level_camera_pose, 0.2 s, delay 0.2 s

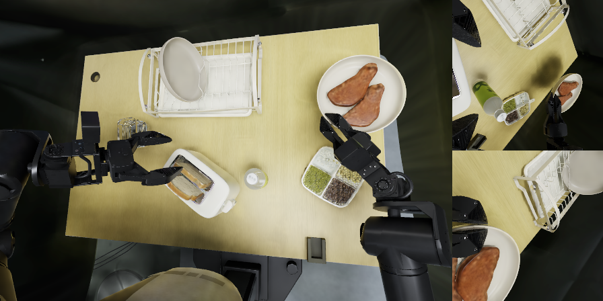R 118 685 170, -36 54 76, 73 -34 59, 6. L -254 555 67, 74 65 17, 50 -36 -79, 92. Camera 852, -23 97 12, 97 23 0
R529671292464554576573466559006 L437639267574565517550464421092

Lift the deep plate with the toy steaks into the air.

R509648273442560555544468583000
